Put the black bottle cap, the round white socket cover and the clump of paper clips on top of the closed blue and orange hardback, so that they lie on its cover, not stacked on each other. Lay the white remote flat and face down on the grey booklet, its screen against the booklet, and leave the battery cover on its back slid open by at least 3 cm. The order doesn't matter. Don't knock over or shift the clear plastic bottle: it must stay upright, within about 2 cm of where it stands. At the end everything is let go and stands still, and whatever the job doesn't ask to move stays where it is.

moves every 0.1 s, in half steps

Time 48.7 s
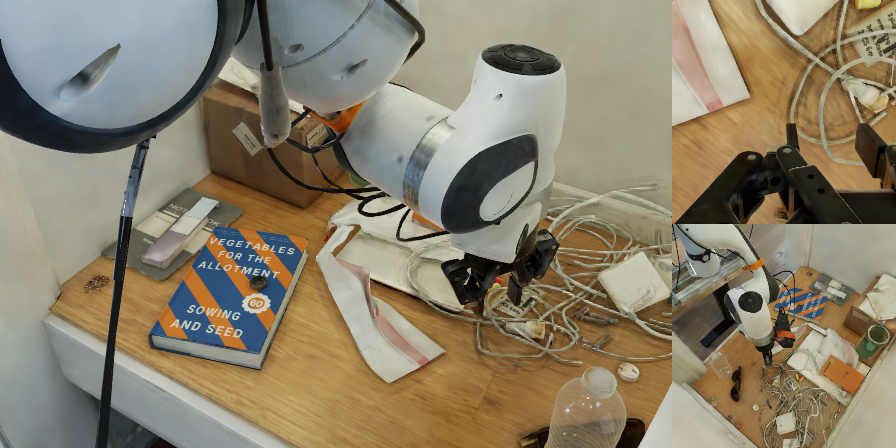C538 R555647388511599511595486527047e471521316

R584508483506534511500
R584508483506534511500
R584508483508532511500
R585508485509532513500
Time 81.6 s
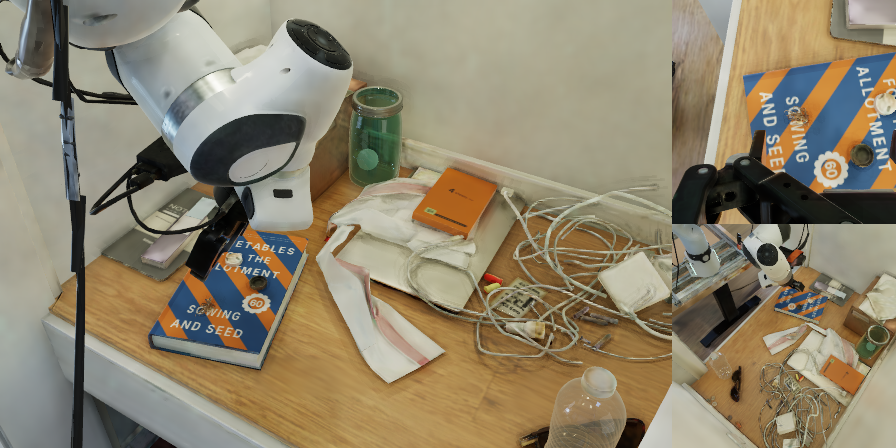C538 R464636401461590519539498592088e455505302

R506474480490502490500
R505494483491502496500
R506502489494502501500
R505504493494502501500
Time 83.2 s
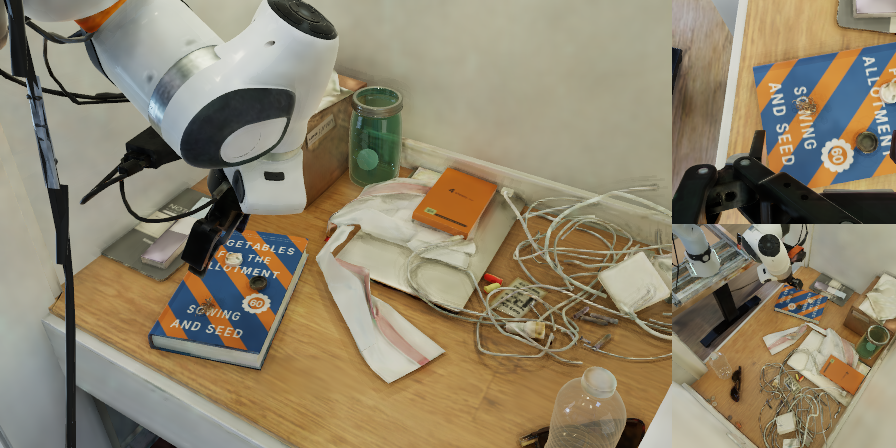C538 R465634399465592515540500592088e450503301

hold
hold
hold
hold
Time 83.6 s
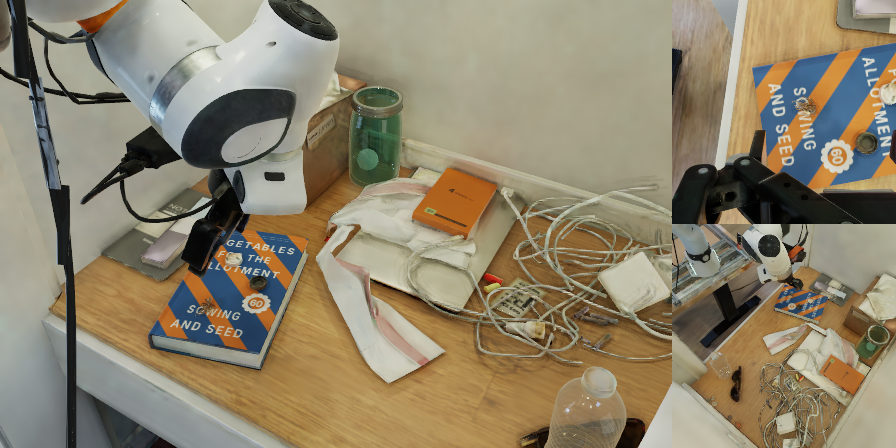C538 R465634399464592515540500592088e451503301

hold
hold
hold
hold
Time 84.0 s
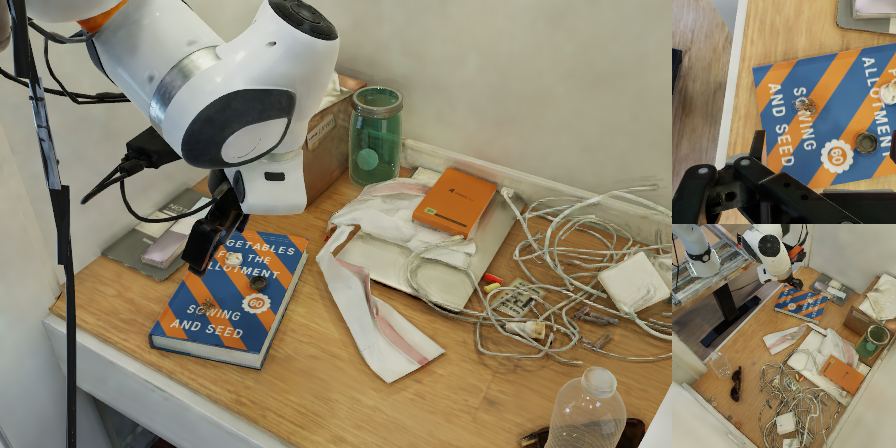C538 R465634399464592515540500592088e451503301

hold
hold
hold
hold
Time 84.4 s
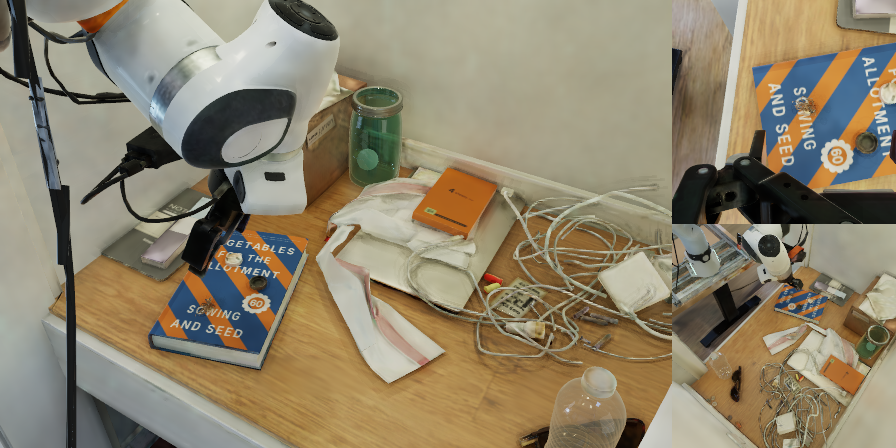C538 R465634399464592515540500592088e451503301

done
